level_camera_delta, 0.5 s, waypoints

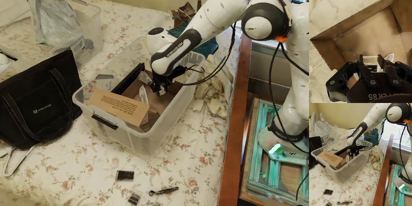R 31 890 834, 9 99 -7, -85 4 -53, 44. Camera 994, -1 76 65, 100 1 0

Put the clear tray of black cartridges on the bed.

R470351431499492500460
